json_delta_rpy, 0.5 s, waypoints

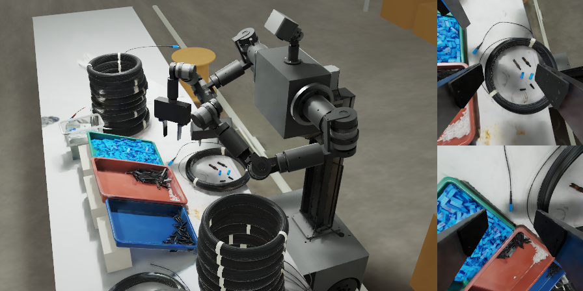R 430 -231 137, 9 9 -99, -71 71 0, 60. L 320 -56 190, -9 -53 -84, -99 16 0, 68. Camera 830 1476 1274, -28 -78 -56, -94 34 0

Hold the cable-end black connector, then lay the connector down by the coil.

{"done": true}
